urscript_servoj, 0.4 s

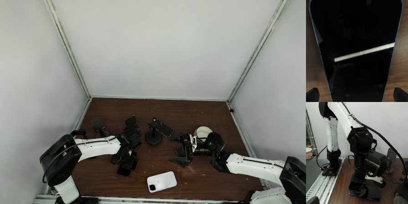R joints 46 84 36 47 -45 1, 187 -33 250, -2 100 -1, 100 2 -2, 88. L joints -47 100 58 -50 0 -33, 192 196 26, -2 3 -100, -24 -97 -2, 88. Camera -124 49 876, 69 0 -72, 3 -100 2
servoj([0.8038, 1.4581, 0.6296, 0.8181, -0.7888, 0.0136]) # right
rq_move(1) # right
servoj([-0.8213, 1.7411, 1.0092, -0.8667, -0.0030, -0.5742]) # left
rq_move(2) # left

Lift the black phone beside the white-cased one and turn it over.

rq_move(0) # right
servoj([-0.8200, 1.7646, 0.9856, -0.7937, -0.0028, -0.5815]) # left
rq_move(1) # left
